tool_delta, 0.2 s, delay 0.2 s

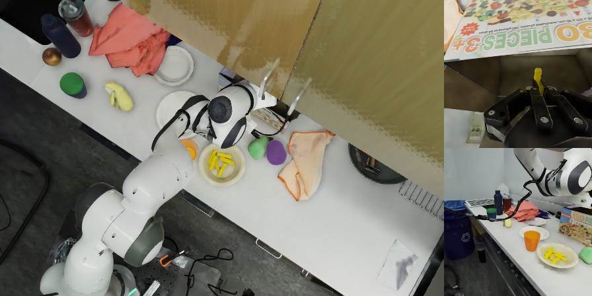R 160 1287 480, 49 72 49, -72 1 70, 9. Camera 1460, 0 98 20, 100 0 0

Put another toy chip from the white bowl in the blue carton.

R537500582498532500491
